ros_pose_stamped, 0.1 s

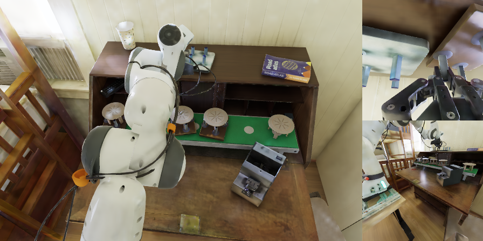R 881 -201 303, 69 -3 -73, 4 100 0, 13. Camera -18 -202 947, 64 -1 -77, -6 -100 -4
pose: {position: {x: 0.8806, y: -0.2014, z: 0.3034}, orientation: {x: 0.021, y: 0.929, z: -0.006, w: 0.369}}
gripper: {position: 0.0135}

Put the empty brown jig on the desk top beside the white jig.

pose: {position: {x: 0.8806, y: -0.2015, z: 0.3033}, orientation: {x: 0.021, y: 0.929, z: -0.006, w: 0.369}}
gripper: {position: 0.0000}
